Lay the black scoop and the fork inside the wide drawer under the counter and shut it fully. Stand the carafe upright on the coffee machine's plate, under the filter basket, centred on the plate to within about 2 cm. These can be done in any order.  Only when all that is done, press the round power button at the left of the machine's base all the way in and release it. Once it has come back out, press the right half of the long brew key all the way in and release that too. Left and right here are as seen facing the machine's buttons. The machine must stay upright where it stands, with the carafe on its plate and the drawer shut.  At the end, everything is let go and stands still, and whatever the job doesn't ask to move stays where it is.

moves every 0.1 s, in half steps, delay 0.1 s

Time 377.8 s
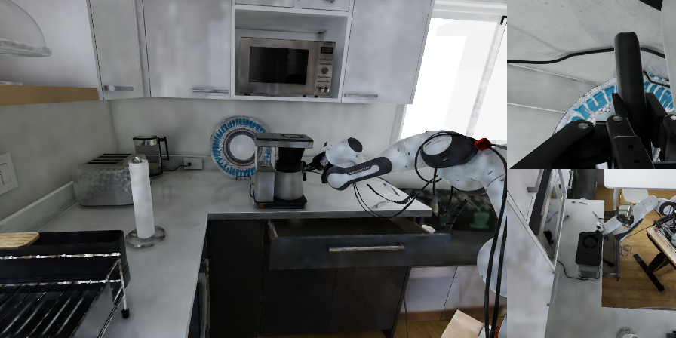C517 R568599557459556572417511445018e643545413

R499510496
R499510496
R499510496
R499510496498498498514
R499510496498498498508
R499510496498498498508
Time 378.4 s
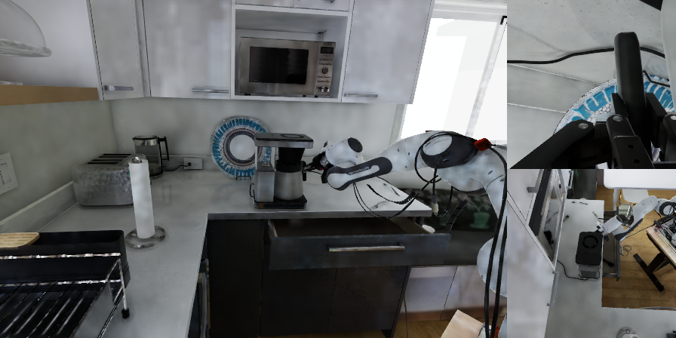C517 R568600557459556572417510445021e643545414

R499508496
R499506496
R497504495
R497502495
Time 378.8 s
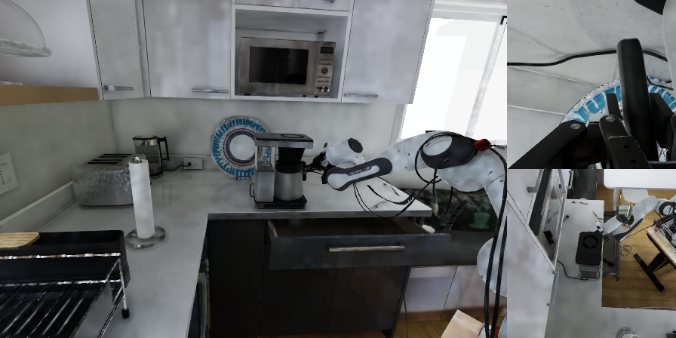C517 R569600557459557572417511445026e643545414

R497502495
R497502495
R497502495
R497502495
R497500495498492500500
R499500494498484500500
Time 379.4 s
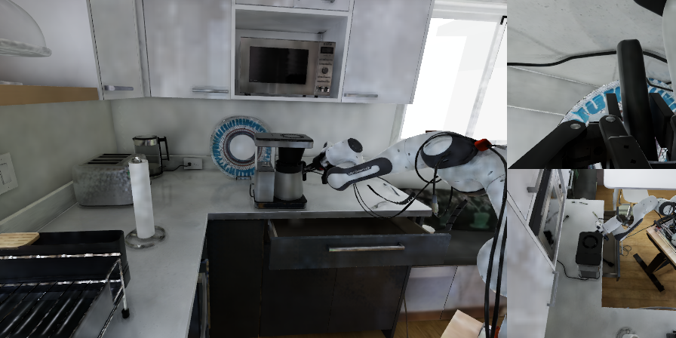C517 R569600557459557571418511444026e644546414

R500498492500478502500
R505498495499474504500
R509498498499482504510
R508498500499490506510
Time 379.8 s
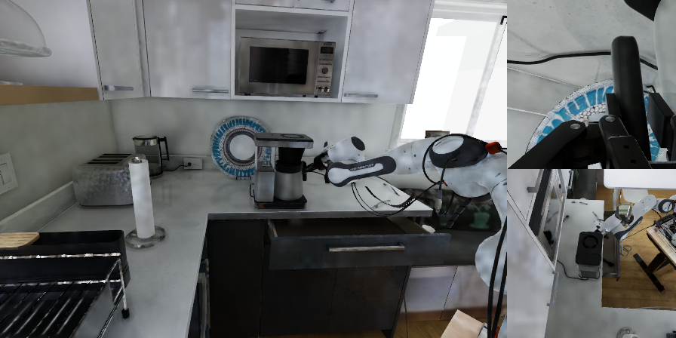C517 R568600556453558566425512436027e649549414

R506500501499496504508
R503498503
R503496503
R507498504
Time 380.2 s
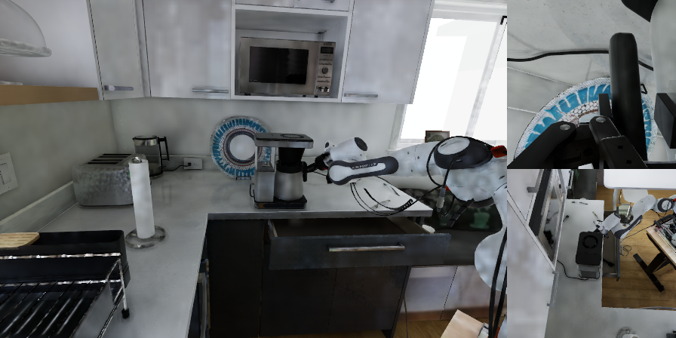C517 R568600555450558565427512433036e651551414

R507498504
R507498504
R507496504
R505496503
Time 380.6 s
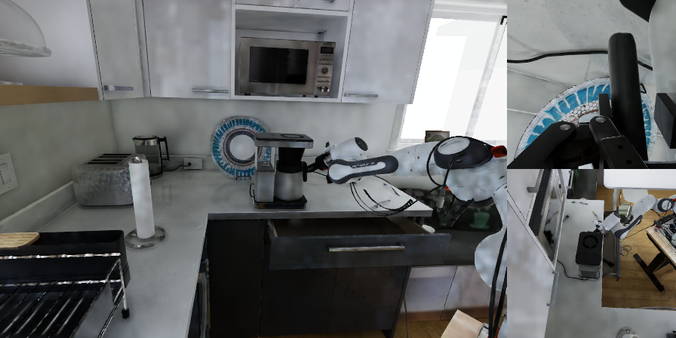C517 R568600555449558564427511433036e651551414

R514486491
R521476478
R531462462
R539452445
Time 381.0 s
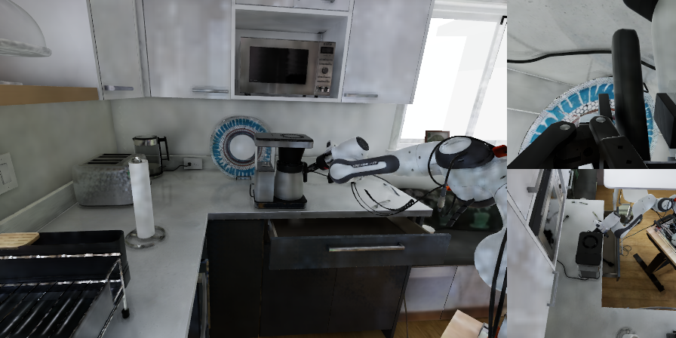C517 R569599555449558564427510433036e653550414

R552448434500504500506
R560452425498506500506
R578476436489520502500
R590498446483532504500
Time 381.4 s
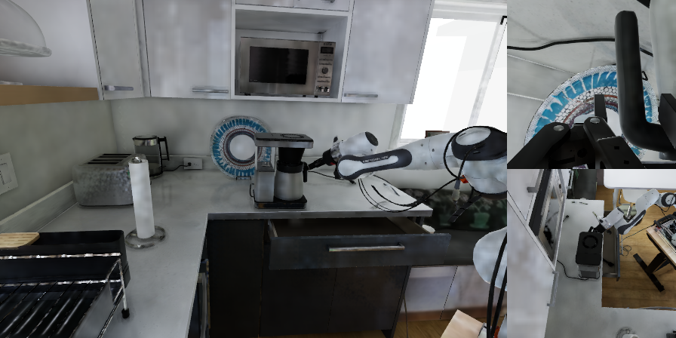C517 R575592550449556565426510434042e659542410

R599516461478542505486
R603522470478548507486
R606520475478552507489
R605516479478552507500
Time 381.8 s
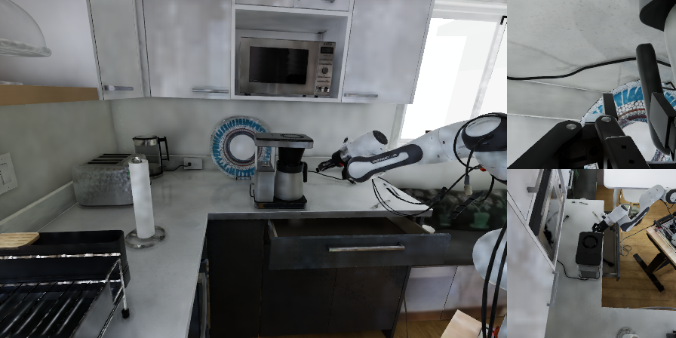C517 R586594546457561567417502445030e661533405

R603512480478552507500
R600510482480552508500
R600512482478552507500
R601516480478554507500
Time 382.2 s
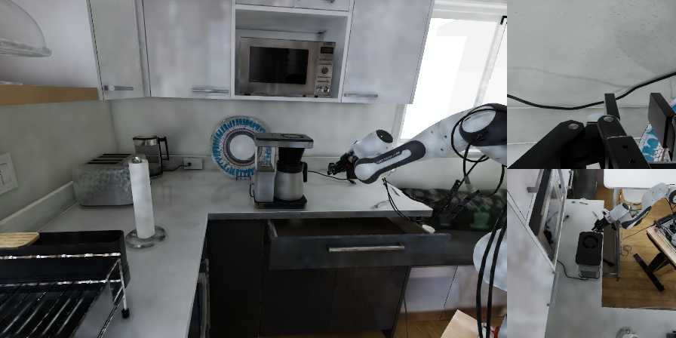C517 R603598546472567569405492469028e656524401

R599516479476554507500
R599518479476554507500
R599518481475552509500
R599518481477552509500
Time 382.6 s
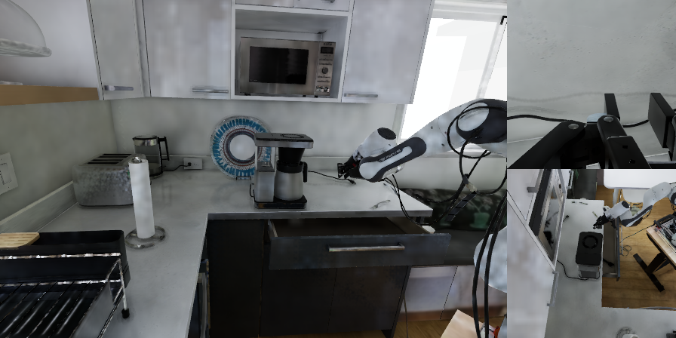C517 R617601545486574566401486494028e653520398

R598518483477552509500
R598518485478552507500
R597518489478552507500
R596516493478552507500
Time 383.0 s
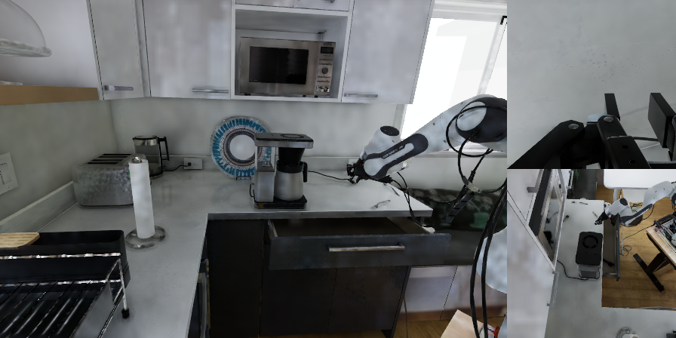C517 R631605542497581559404482520028e652518397

R595516495478554507500
R595516497478554507500
R592518500480552508500
R592522502479552510500
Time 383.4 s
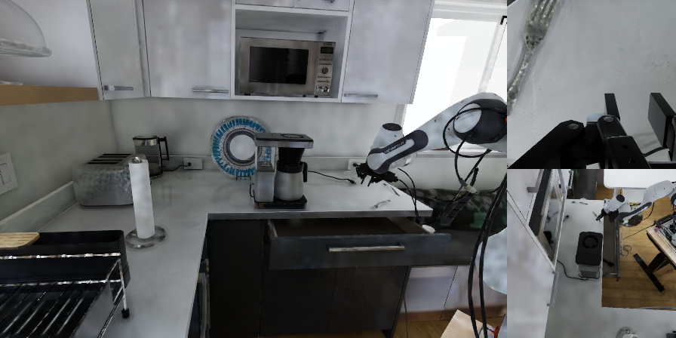C517 R646608540507588548412482545028e651519397

R566520509486538507500
R561522512488536506500
R557524513488534506500
R557522513488534506500
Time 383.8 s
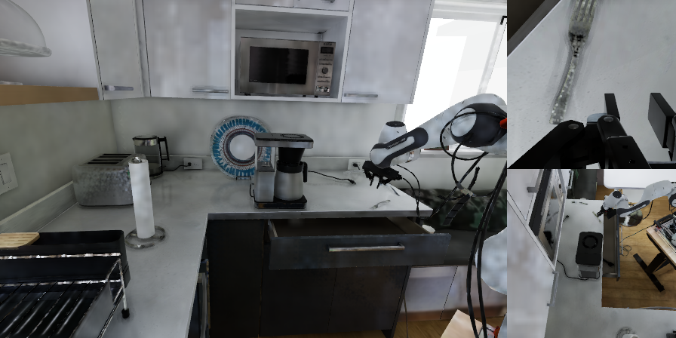C517 R656610539511592539423484561028e652521399

R542516514491526504500
R540514515493524503500
R534514512494522501500
R534514512494522501500
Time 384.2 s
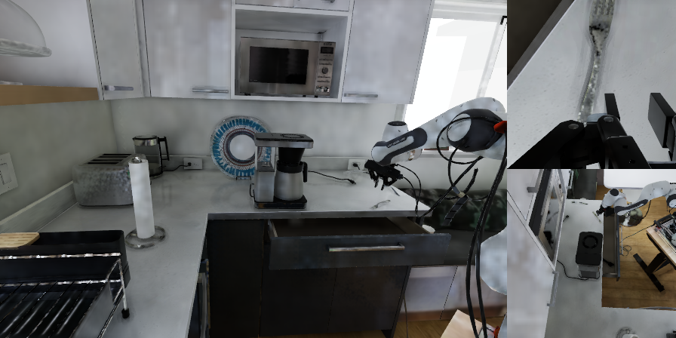C517 R662612539513594533430485570028e653524401

R532512511494520501500
R530510511496518501500
R528510511496518501500
R529510509496518501500
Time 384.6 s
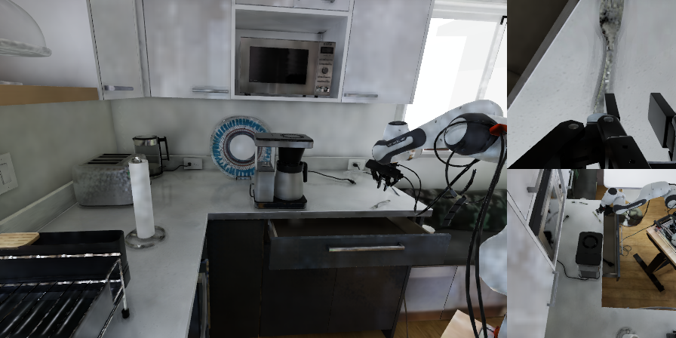C517 R665613539513595529435486575028e653527403

R529510509496518501500
R523508509496514499500
R518508510498512498500
R512506511498510498500
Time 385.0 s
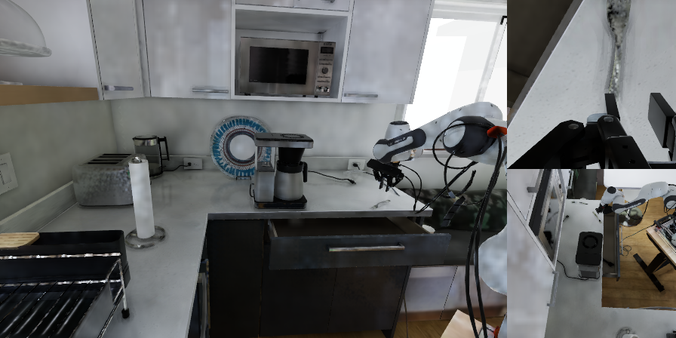C517 R668614539513596526438487578028e653528404

R510506508500508498500
R511506507500508498500
R513504507500508498500
R511504507500506498500
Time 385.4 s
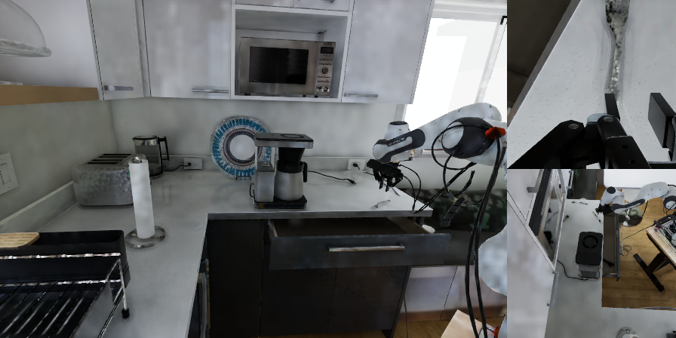C517 R668614539514596526440487579028e653529405

R507504506
R503502503
hold
hold
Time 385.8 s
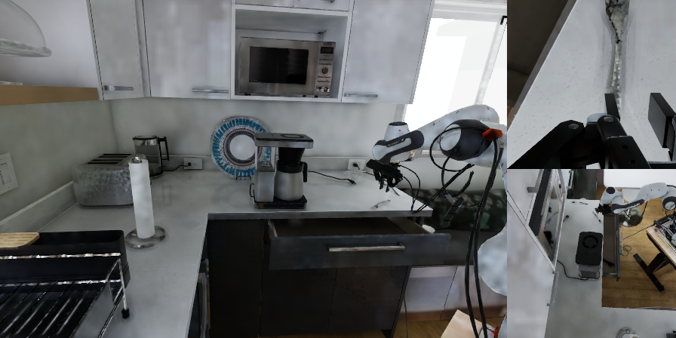C517 R669615540515595526441487580028e653530405

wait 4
R500528500
R497556503
R497578505500496498500
R495582511
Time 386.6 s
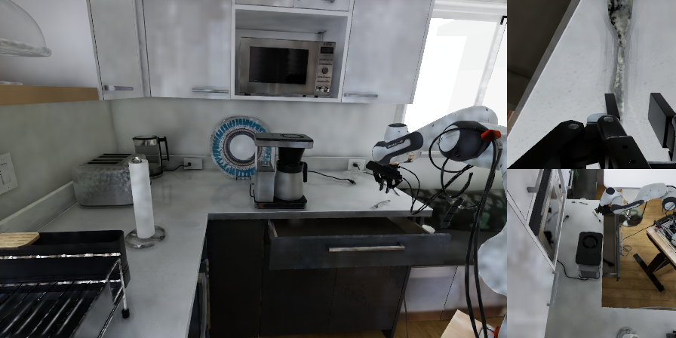C517 R669616540515596525442488580028e653531406

R496574516
R499546514
R501534515
R502524517
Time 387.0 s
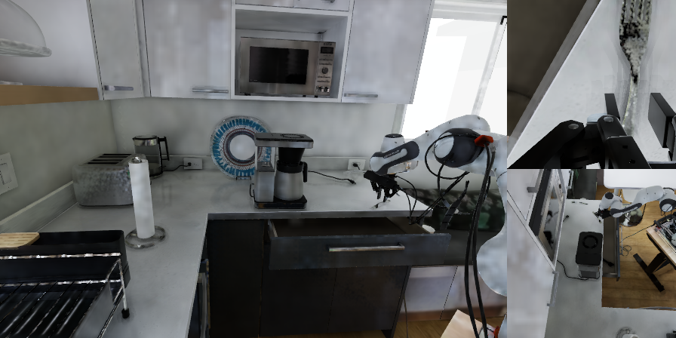C517 R668629540515596524440490580028e653536409

R502522517
R502522517504498499500
R500518516
R502518517506498499500
